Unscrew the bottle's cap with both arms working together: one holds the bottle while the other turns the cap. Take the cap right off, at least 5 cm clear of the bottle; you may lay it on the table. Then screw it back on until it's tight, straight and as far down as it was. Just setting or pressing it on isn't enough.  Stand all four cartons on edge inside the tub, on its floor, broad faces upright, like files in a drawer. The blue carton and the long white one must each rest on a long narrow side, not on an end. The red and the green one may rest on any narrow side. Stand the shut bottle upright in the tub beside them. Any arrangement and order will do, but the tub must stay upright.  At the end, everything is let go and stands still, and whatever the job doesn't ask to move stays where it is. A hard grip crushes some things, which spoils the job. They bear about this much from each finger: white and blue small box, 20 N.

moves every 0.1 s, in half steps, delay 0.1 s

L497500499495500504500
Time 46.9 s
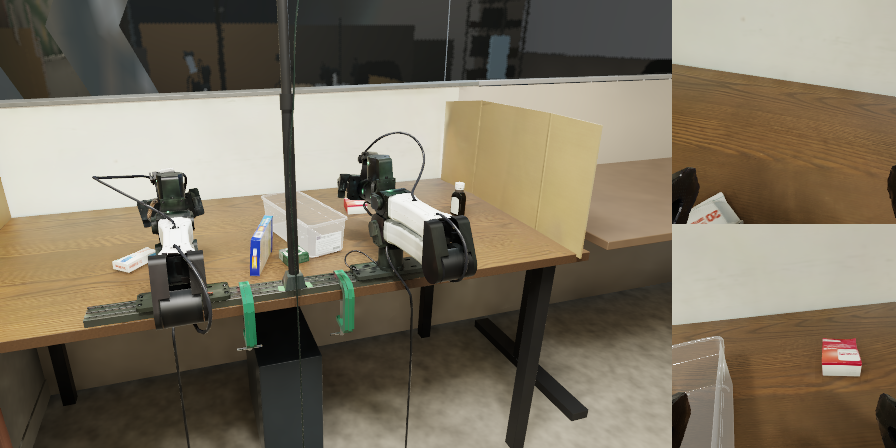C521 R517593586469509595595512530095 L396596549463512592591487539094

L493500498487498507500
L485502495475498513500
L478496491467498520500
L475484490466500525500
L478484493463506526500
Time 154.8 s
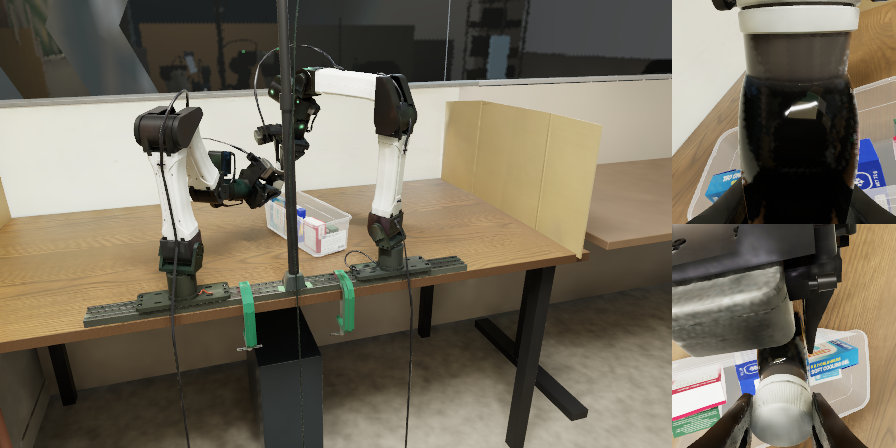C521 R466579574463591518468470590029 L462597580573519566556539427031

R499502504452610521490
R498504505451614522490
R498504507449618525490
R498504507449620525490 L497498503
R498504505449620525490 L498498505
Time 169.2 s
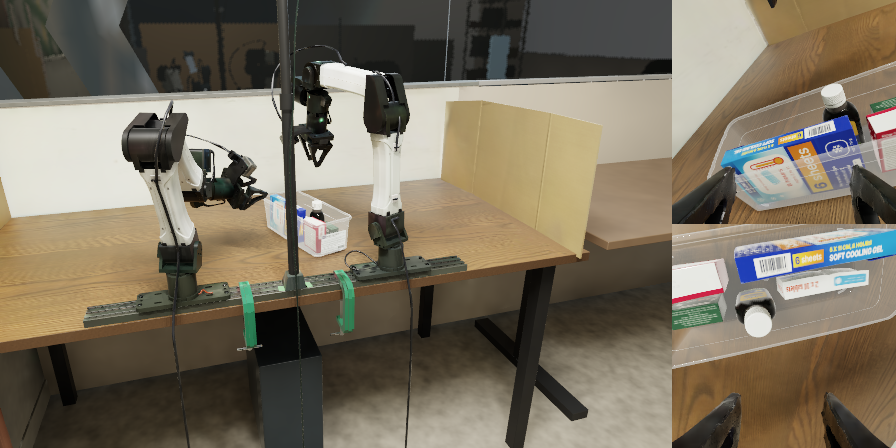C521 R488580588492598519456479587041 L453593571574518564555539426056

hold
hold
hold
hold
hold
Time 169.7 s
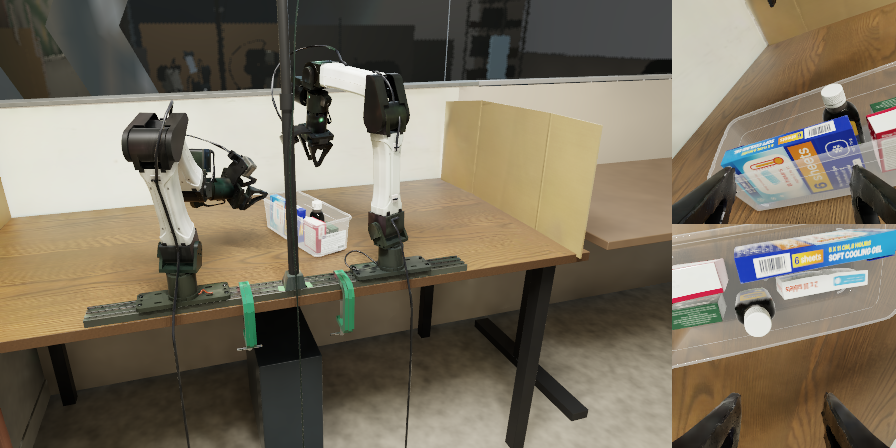C521 R488580588492598519456479587041 L453593571574518564555539426056

hold
hold
hold
hold
hold
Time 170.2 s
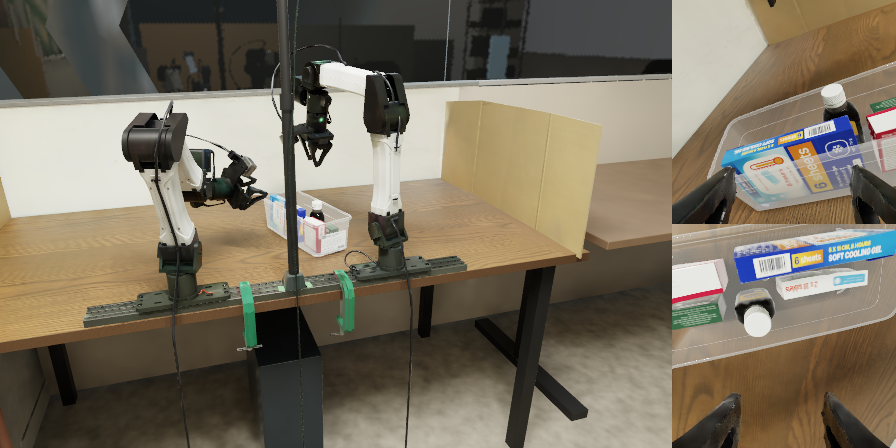C521 R488580588492598519456479587041 L453593571574518564555539426056

done
